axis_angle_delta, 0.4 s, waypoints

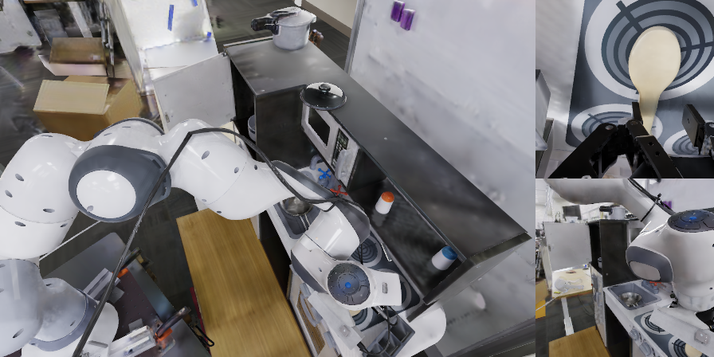R 578 -442 26, 47 -3 -88, 12 99 3, 45. Camera 189 -473 816, 46 47 -75, 71 -70 0

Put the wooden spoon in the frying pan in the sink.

position: 0.9 -1.3 -0.7; rotation: -0.80 -0.60 -0.04 2.0; gripper: 0.4
